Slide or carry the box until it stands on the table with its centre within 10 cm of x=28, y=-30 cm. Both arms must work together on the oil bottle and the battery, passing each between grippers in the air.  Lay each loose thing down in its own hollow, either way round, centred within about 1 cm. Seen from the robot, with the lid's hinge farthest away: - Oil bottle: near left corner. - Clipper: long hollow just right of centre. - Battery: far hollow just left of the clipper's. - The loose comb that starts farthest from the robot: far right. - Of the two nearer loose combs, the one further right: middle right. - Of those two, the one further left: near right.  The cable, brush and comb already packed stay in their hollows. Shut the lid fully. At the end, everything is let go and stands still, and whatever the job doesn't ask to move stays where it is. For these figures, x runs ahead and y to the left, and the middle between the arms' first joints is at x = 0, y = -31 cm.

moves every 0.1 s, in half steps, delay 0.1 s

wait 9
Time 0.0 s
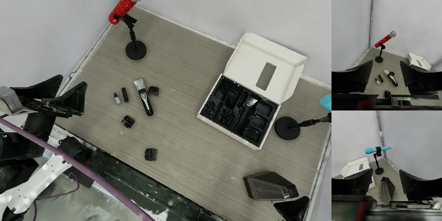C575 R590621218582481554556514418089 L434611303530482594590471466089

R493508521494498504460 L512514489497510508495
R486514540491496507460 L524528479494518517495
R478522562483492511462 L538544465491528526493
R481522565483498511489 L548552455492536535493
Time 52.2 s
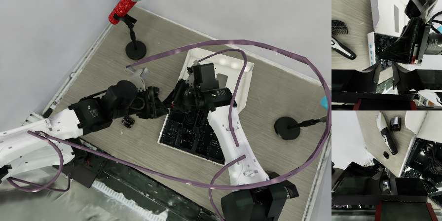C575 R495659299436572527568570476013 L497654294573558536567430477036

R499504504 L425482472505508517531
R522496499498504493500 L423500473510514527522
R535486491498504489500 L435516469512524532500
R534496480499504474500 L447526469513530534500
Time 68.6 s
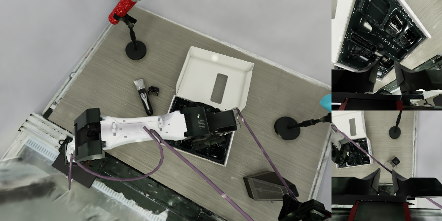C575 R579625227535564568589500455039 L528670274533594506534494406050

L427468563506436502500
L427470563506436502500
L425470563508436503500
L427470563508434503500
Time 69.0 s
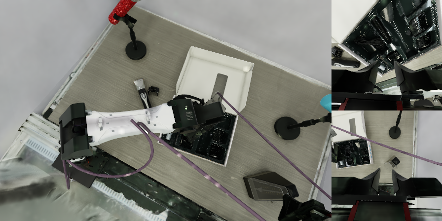C575 R579625227535564568589500455039 L520670280527595515557497418050

L423472562507436505500
L419476561506436506500
L416478559507436509500
L412478556507436509500
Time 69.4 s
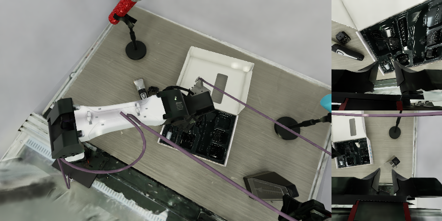C575 R579625227535564568589500455039 L511669289520595525580499440050

L411478556507436509500
L409478555507436509500
L408478557507436509500
L409484555510436508500
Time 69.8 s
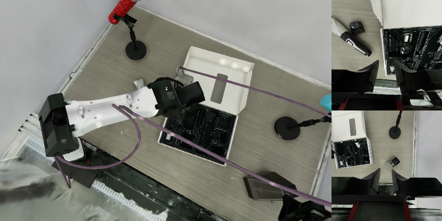C575 R579625227535564568589500455039 L502669296509594532594502466050

L407490554513436507500
L406496552515438505500
L409498553518438504500
L432492542516454503500
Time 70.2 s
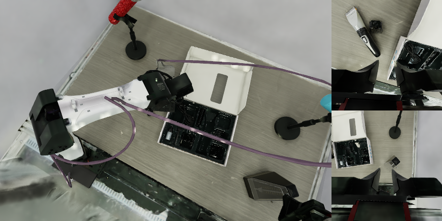C575 R579625227535564568589500455039 L492671303497593536600505494050

L444492540517460500500
L451492538518464498500
L449494537518466498500
L453490537517470500500
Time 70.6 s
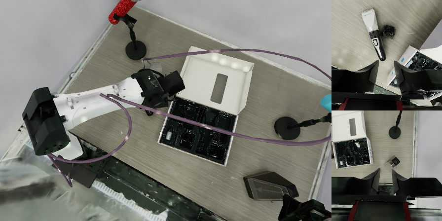C575 R579625227535564568589500455039 L485673307490592539599505513050

L461488533515474499500
L465486528515478501500
L465486526513480500500
L464486525513480500500
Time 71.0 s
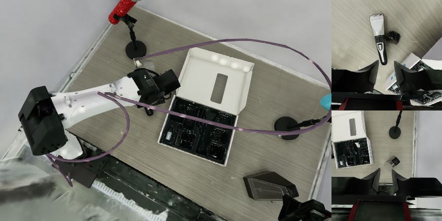C575 R579625227535564568589500455039 L482675310487590541597503523050

L464486525512482502500
L464486525512482502500
L467484522512484502500
L471482517509488503500
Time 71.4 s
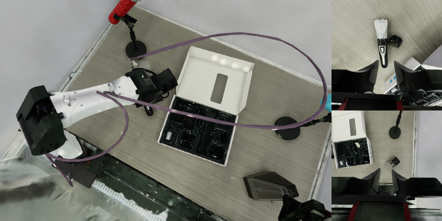C575 R579625227535564568589500455039 L480676312485589543595501531050

L474480514508492503500
L476478513508494503500
L476480513507494505500
L475480510505494504500
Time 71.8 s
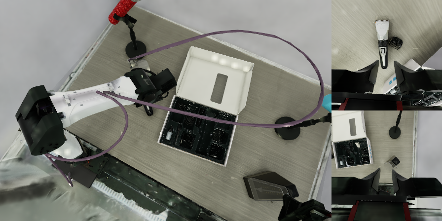C575 R579625227535564568589500455039 L479676313484588544594500533050

L478482509504496506500
L482488504
L488494498
L492500497
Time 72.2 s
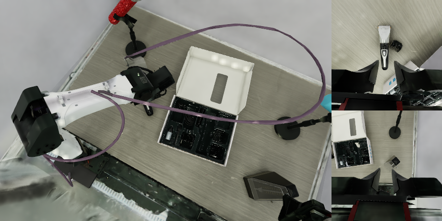C575 R579625227535564568589500455039 L477674315483587547594500535050

hold
hold
hold
L504498501
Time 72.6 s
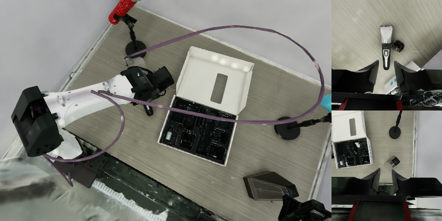C575 R579625227535564568589500455039 L476674314481587546594501535050

L504498501
L504500501
L504500501
L504498501
L504500501
L504500501
L498512512
L490524522
L489546519
L494568511
L499580497
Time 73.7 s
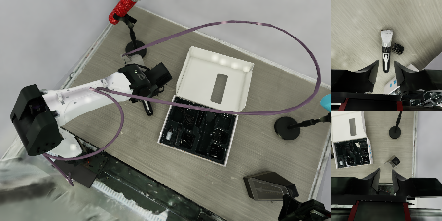C575 R579625227535564568589500455039 L474675317481586547593500537050

L504580495
L505570498
L503560497
L502548494
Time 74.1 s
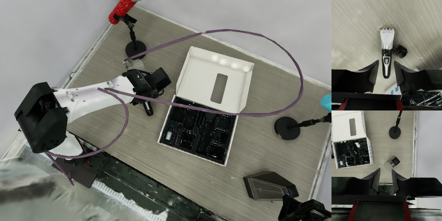C575 R579625227535564568589500455039 L474682317481586547593501537050

L500542494
L498538493
L497534490
L495532490494502504460
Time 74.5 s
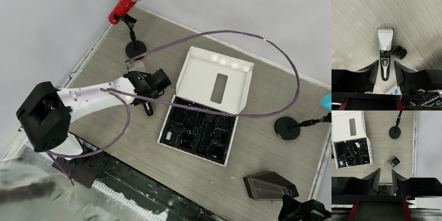C575 R579625227535564568589500455039 L475684318483586547593499537050

L493532489494502504460
L493532489494502504462
L493530489494502504468
L493530489494502504468
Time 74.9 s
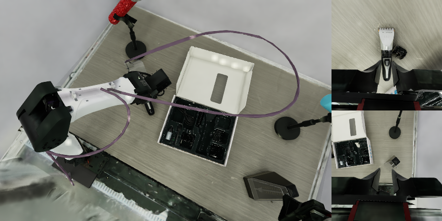C575 R579625227535564568589500455039 L475684318483586548593499536033

L493530489494502504468
L493504489494502504490
L494480487494502504490
L502454484494504504490
L512426479495508502490
L529402478498510499490
L538390475501512498490
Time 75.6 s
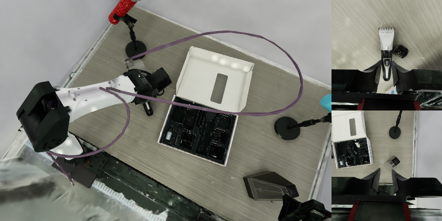C575 R579625227535564568589500455039 L474682317480587545593503536033

L539386467501514498490
L533386465499512497490
L532390463499512497490
L534394459498512499490
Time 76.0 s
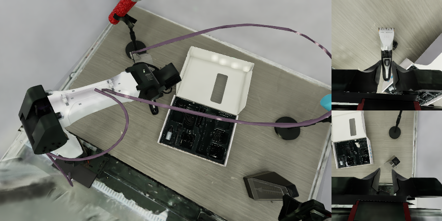C575 R579625227535564568589500455039 L482670315484587547595501530033

L543406451498516499490
L549418445497518501490
L556442443497520503490
L559460440495520507490
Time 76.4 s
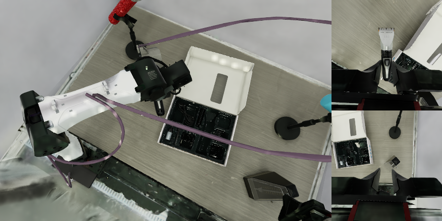C575 R579625227535564568589500455039 L490654310491586550598499520033

L564472440496520505490
L568478439497522503490
L570482440497522501490
L572484440497522501490
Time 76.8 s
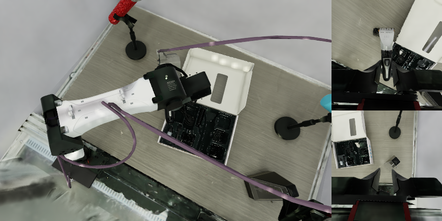C575 R579625227535564568589500455039 L502651302495587550600501508033

L574486441498524499490
L574488441498524499490
L572492440497526501490
L572494440499526502490
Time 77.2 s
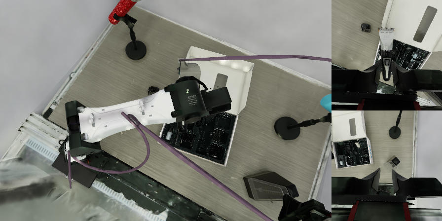C575 R579625227535564568589500455039 L514651295501587550600500497033

L569506442499528502490
L565516440499528504490
L558530444499526504490
L556536450497524501490
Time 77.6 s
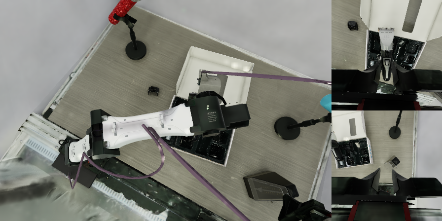C575 R579625227535564568589500455039 L525653289506586550599501487033

L537526462497518501490
L538522469499514496490
L541516474499512491490
L543516473500512489490
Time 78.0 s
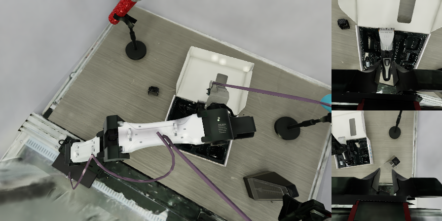C575 R579625227535564568589500455039 L531662283506587548597505478033

L539518473499512491490
L533522473499512496490
L528522476499510497490
L523520476499510497490
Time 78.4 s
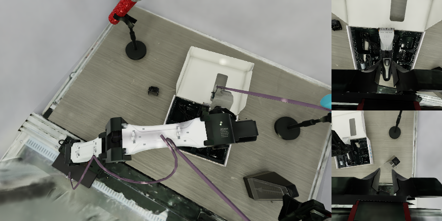C575 R579625227535564568589500455039 L535664282510587548597503474033

L523514476499508497490
L522508478499508496490
L522508478499508496490
L525506477498508493490
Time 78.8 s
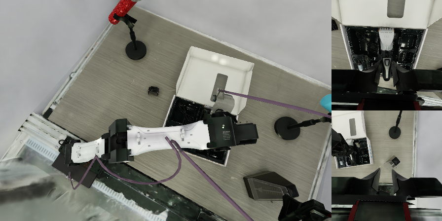C575 R579625227535564568589500455039 L536668281510587548596504472033

L522498480498506493490
L517496481498506493490
L512496483499506496490
L512496483499506496490
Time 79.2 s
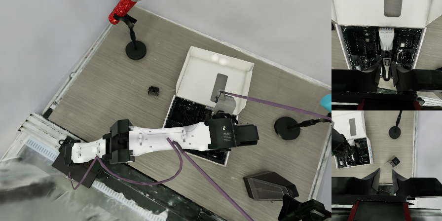C575 R579625227535564568589500455039 L537669280511587548596503471033

L510494482499506496490
L509494482
L508494484
L506492489
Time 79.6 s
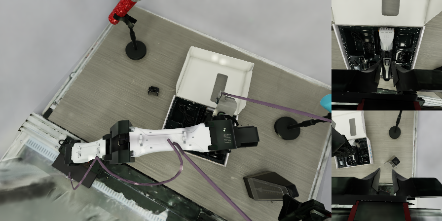C575 R579625227535564568589500455039 L538670279513587548595503470033

L503490497
L501490503
L501490504
L499488504
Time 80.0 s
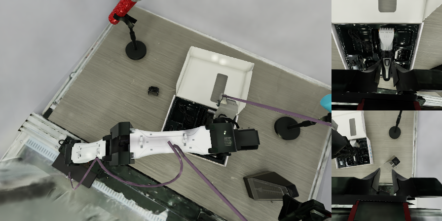C575 R579625227535564568589500455039 L539670277514587547595502468033

L499490504
L499490504
L499490504
L499490502
L499490502
L500490500
L506506513
L513524524501502498490
L512526521
L508522520
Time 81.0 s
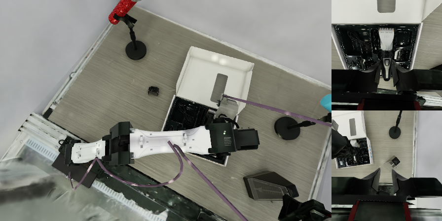C575 R579625227535564568589500455039 L540671278515587547595502467033

L505516515
L505516510
L504530508
L502540507
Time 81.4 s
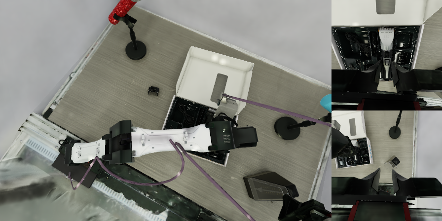C575 R579625227535564568589500455039 L540673279515587547594502467033

L504542508
L506534508
L510516508
L509510510
